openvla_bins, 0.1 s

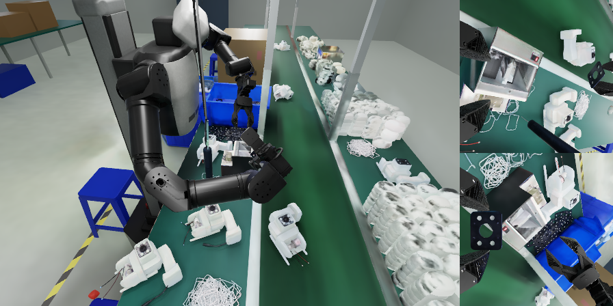R 117 5 911, -8 -10 99, 73 -68 -1, 53. L 63 -122 1131, -4 98 -19, -97 -9 -24, 53. Camera 819, 0 -78 -62

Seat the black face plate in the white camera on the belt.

129 131 126 124 127 129 128 129 128 131 132 130 128 146
